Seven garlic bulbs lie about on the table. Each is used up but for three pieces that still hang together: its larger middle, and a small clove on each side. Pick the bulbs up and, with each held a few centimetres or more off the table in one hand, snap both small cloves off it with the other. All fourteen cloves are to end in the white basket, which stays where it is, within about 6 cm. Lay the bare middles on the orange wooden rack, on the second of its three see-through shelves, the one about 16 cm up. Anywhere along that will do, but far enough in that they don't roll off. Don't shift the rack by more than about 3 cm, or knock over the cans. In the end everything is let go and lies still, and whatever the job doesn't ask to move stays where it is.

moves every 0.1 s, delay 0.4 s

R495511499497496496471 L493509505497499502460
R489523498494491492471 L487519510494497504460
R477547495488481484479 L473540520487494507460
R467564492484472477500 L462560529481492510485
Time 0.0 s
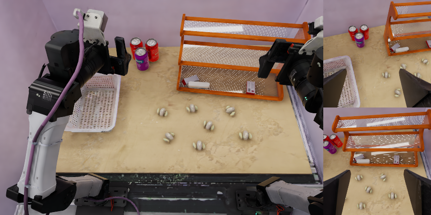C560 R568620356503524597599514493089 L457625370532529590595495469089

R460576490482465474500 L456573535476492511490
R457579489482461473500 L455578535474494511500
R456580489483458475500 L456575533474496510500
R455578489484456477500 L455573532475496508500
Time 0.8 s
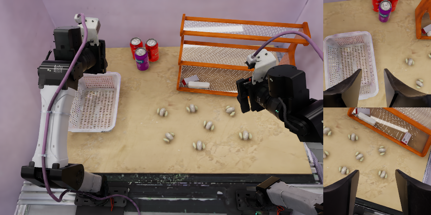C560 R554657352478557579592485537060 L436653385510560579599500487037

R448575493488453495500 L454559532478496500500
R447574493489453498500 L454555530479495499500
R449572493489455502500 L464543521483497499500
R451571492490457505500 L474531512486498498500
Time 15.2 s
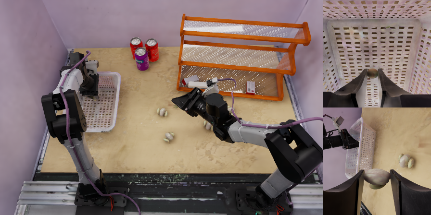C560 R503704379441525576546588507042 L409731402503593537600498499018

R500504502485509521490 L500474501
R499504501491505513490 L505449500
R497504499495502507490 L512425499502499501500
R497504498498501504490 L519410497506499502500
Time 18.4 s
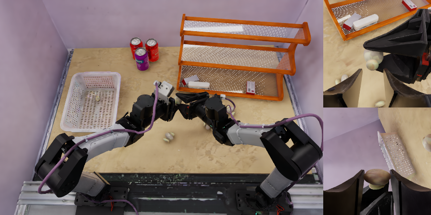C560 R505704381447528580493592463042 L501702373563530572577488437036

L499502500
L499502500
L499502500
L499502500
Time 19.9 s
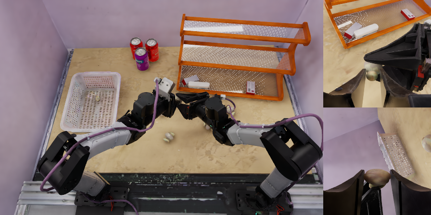C560 R505704380448529580493592462042 L503699376563525573577487438021

L497500496
L494499493
L486497485
L478494478
L467491468
R505500504500503499490 L462488462
R514504511499507497490 L453489464498499502490
R523508520499512495490 L445491470496497504490
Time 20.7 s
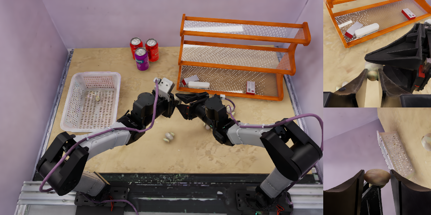C560 R504704379445528579493592462042 L501699375563526574578488438018

R544507528504516488490 L433501496489490511490
R540496515510509485490 L428523515480486518490
R550486509518504475490 L426538532470483523490
R564475511523503467490 L425537538467483523490
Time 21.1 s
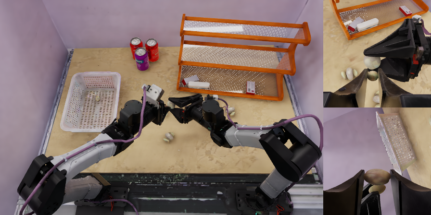C560 R500703376439527575494592462042 L491692366562524574578487439018

R574469514526502460490 L425534536466484521490
R576471514525502455490 L425528533466485518490
R573479513520501451490 L426526532465485515490
R571485512516501448490 L425525532464485513490
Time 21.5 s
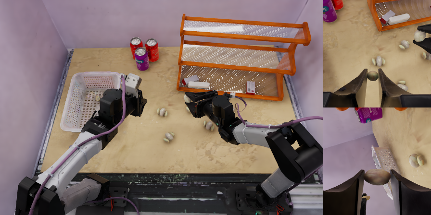C560 R519706385459532585505594467042 L468692374543541581590490458018

R571485513512501447490 L425527529463485510490
R570479516511501446490 L424526526462485508490
R570470520510501446490 L433539516467488506490
R570463524509501445490 L443551506471491504490
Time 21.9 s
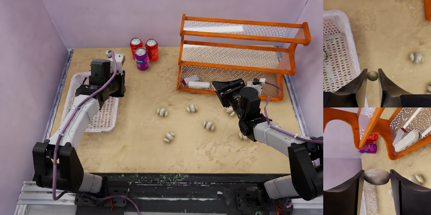C560 R548698392483526595541589483042 L445698391518569570598495480018

R570463526506502445490 L460571490478495502490
R571467528502503445490 L472578488485499501490
R557477536499502454490 L482570491493501501490
R544482543498500462490 L487561496497502501490
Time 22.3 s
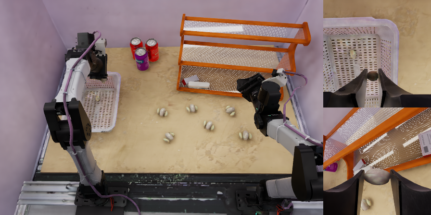C560 R576698397505527596578559480042 L423705408503587549600498498018

R522485555500496476490 L491543501500502502519
R507486563503494485490 L494528502501501502519
R498486565505493492490 L495515500501501501518
R495487563507493496490 L496509497
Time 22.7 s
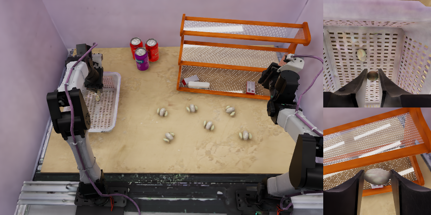C560 R601693404525522594594517471042 L414727405501594534600499502018

R491489550507494498490 L500492492
R489491538507494499490 L503476488497501501500
R486489525507494499490 L508448486496501501500
R485489518506494499490 L513420487
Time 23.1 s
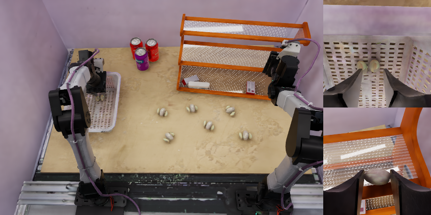C560 R609697421528523593596500471042 L413733407500593537600499501036

R484488514506494499514 L514413488
R484489512505493500510 L517421482
R483488509505493500510 L513451475496499500500
R482486506506493500500 L507476474493499499500
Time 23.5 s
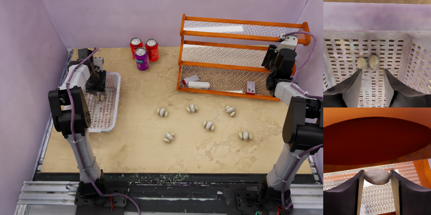C560 R610698430529521593596500471042 L414728407500594535600499501036

R480483490505493500500 L503492477493498500500
R477480474505493500500 L501493483495499500500
R474477449505493500500 L501491488
R471474432504493500500 L501491491
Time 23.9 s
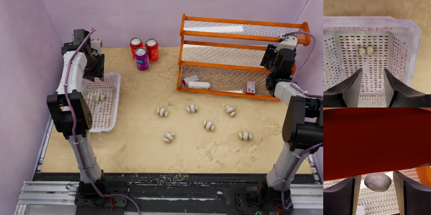C560 R611699431529521593596499470052 L417707409500592539600500499036

R468478430497489495508 L500490493
R466483435491485491508 L500490496
R461501446477477483506 L500490498
R456522452465470478500 L500493499
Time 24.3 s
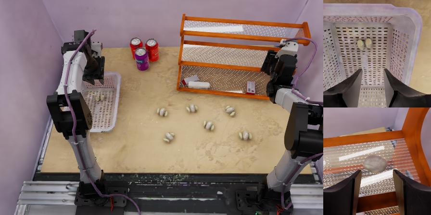C560 R609698420529522593596499470052 L418708405501594534600499500036

R451538454456462475500 L500497500
R447544453452457475500
R445537452454451478500 L500503501
R445531450457449480500 L500504501
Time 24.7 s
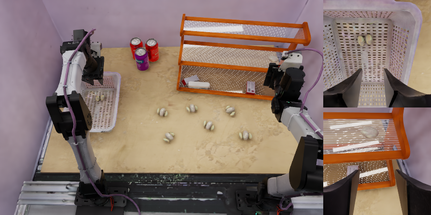C560 R606693399527529592596486476059 L418706404500594534600500501036

R446530448459446484500 L500504501
R447532446459444487500 L501504501
R448535445459443491500 L500504501
R449536445459443494500 L500503501
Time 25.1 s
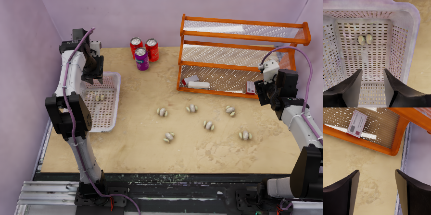C560 R597706385512565575591462519059 L418705404500594535600500501036

R450535446462445499500 L500503501
R452532448465447503500 L500503501
R460530460474459506500 L501503501
R466528471482470508500 L500503501
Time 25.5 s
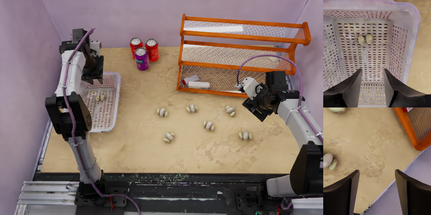C560 R588716369498590544564468570059 L418705404500594535600500501036

R472519483490481509500 L500503501
R476514488493488509500 L500503501
R477508492496492509500 L500503501
R477505493497494509500 L500503501
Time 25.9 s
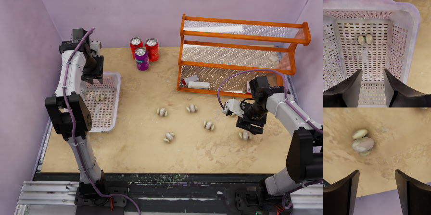C560 R580726356491599509527494596059 L418705404500594535600500501036

R477504493497495508500 L500503501
R477504494497496508500 L500503500
R477504494497496508500 L500503500
R479504494497496508500 L501503500
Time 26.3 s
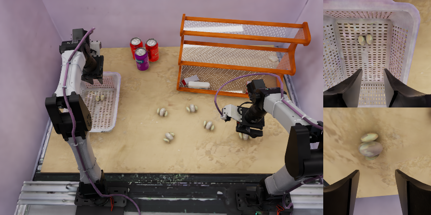C560 R579729354490599503518499598059 L418705404500594535600500501036

R485503495497498507500 L500503500
R491502496498499505500 L501503500
R495501497499500503500 L500502499
R498500498
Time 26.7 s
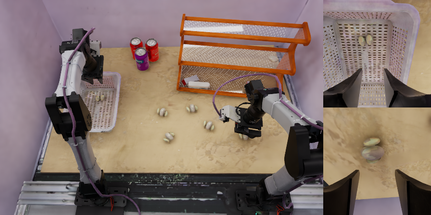C560 R577730354488599502515500599059 L418704404500594535600500501036

hold
hold
hold
hold
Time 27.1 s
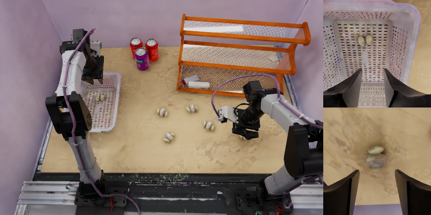C560 R574731353483598500514502599059 L418705404500594535600500501036

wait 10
R501505500
R501510500
R501521499500501499500
R502530501
R501529504
R501525506
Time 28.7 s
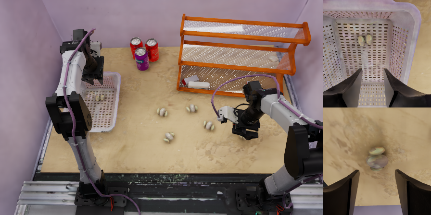C560 R573731352482598500514503599059 L418706404500594534600500501036

R501515508
R501509507
R501506505
R501506502
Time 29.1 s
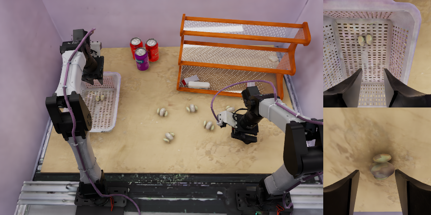C560 R574737350482598498514504599059 L418706404500594534600500501036

R502506501
R502506501
R501506500499502500460
R501504500499502500460
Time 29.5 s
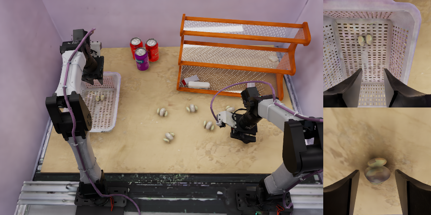C560 R573739352482598500514502599059 L418706404500594534600500501036

R501502500500501500460
R501501500500501500460
R501501500500501500460
R501501500500500500460
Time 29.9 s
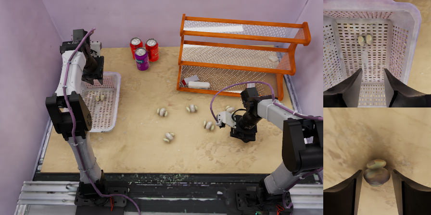C560 R574740352483598500514502599045 L418706404500594534600500501036

hold
hold
hold
hold
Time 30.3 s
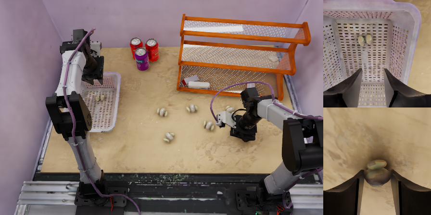C560 R574740352483598500515503599042 L418706404500594534600500501036

R500493500
R500486500
R492470503504500500490 L502499500
R484456506507500501490 L503499500501501499500
R461446516519501504490 L522495493502507495500
R439441525529502508490 L540492487504513491500
R423445529535503514490 L566484480507522485500
R418450534537505519490 L584475478510529479500
R418455536536507524490 L594473478512534476500
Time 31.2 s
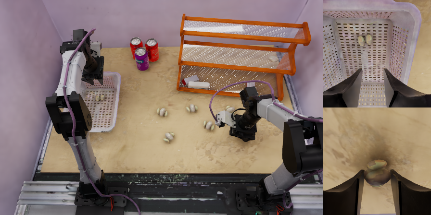C560 R572737352483599502515501599042 L418706404500594534600500501036

R416454540536507529490 L596475477511535474500
R413448544536505535490 L596478476509536473500
R410440546536503540490 L597479475508537473500
R408434547534501545490 L597478473507537472500
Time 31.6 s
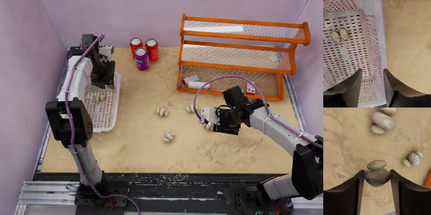C560 R550724357473592529512474596042 L434704396517592535598488483036

R406433546532499547490 L597477471507537472500
R423441538525498541490 L591478472506534473500
R439444529521497536490 L584479474506532474500
R460447519516497527490 L565489483504523480500
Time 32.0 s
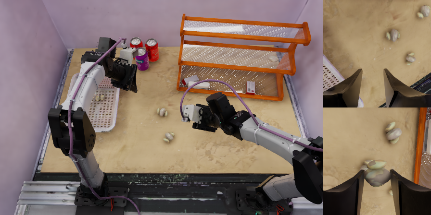C560 R526718365452571551522454586042 L462699388548582530583470452036

R473452512513497520490 L549499491503516486500
R482460506510497514490 L535510498500509491500
R486468503507498510490 L529517502499505494500
R487472501506498509490 L524520502497503496500
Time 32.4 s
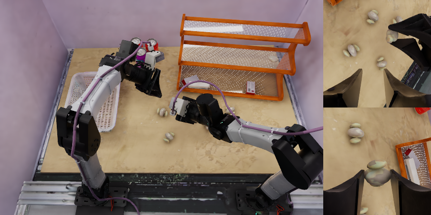C560 R507712375435545561536447577042 L488694380572568515556457429036

R488474501505498508490 L520520501497502496500
R490476501505498507490 L514515501497502497500
R493480502505498505490 L510512502497502497500
R496483502504499504490 L508508502498502498500
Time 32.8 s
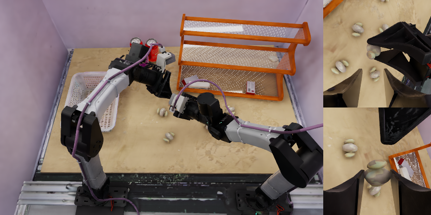C560 R504708377432536563541447574042 L498694378577562512546457423036

R498486502503500502490 L507508501497502498500
R499489502 L507509500497502498500
R499491501 L506509500496502498500
R500493501 L506508499497502498500
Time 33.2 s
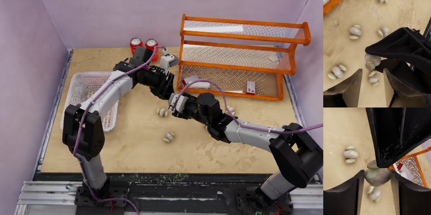C560 R502705377429531563542447574042 L500697378578561511546456423036

R501497500 L504505498497502499500
R502501501 L503500498
R502504500 L502497498
R502504501 L501497499
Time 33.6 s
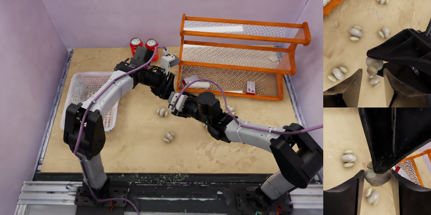C560 R501702377428528563543446573042 L501698379578561510545455423036

R502504500 L500497500
R502504500 L499498500
R501503500 L499498501
R501503500 L499498501
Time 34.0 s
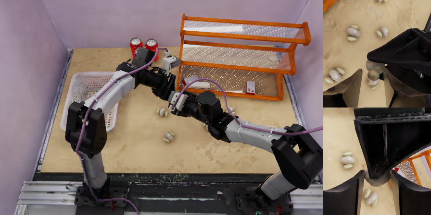C560 R501701377428527564543446572042 L502699378579561508544453423036

R501502501 L499498501
L500498501
L500497501
L500498502
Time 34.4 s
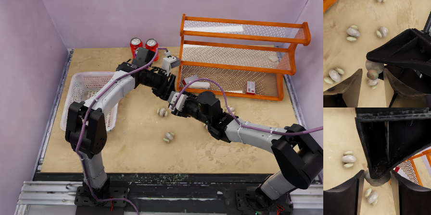C560 R501701377428529563543446573042 L502699378579560508543453423036

L500498501
hold
hold
hold
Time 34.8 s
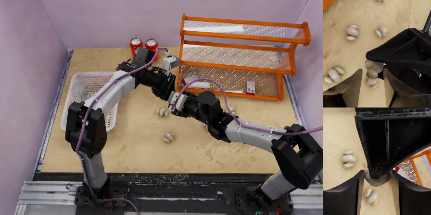C560 R501701377428529563543446573042 L502699378579561508544453423036

L500500501501499500464
L500500501501499500464
L500500501501499500477
L500500500500500499483
L500500500500500499483
